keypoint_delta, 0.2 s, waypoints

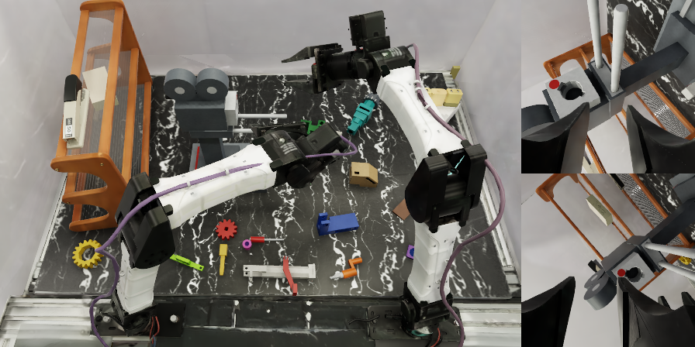R 44 626 639, -75 51 43, 12 74 -66, 41. L -30 684 513, -24 48 85, -1 87 -49, 34. Camera 921, -3 85 52, 100 4 0

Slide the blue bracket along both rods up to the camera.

R526505464519508519529519520 L493491496527506503509497504
